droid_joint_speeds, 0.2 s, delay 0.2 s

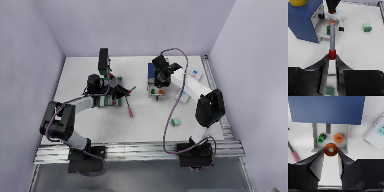R joints 30 100 85 -48 12 28, 362 -123 161, 51 3 -86, -2 -100 -5, 31. L joints -13 89 40 29 65 19, 312 78 165, 18 -97 -14, -98 -18 0, 15. Camera -184 -2 954, 51 -2 -86, -3 -100 1

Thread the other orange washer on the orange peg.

[0.00, 0.01, -0.06, 0.07, 0.02, -0.01, 1.00, 0.00, 0.00, 0.00, 0.00, 0.00, 0.00, 1.00]
